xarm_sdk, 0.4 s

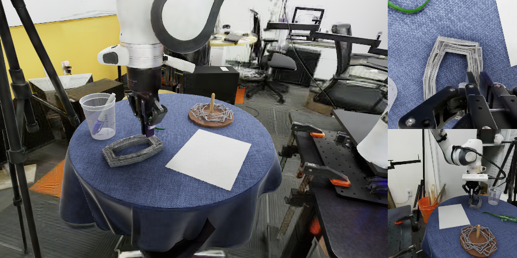R 610 96 71, -1 0 -100, -83 56 1, 14. Camera 413 556 378, 15 -84 -52, -98 -21 6
arm.set_servo_cartesian([610.4, 95.9, 71.2, 179.6, -0.3, -123.8])
arm.set_gripper_position(131)

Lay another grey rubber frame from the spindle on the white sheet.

arm.set_servo_cartesian([558.6, -35.2, 132.9, 178.0, -4.6, -157.9])
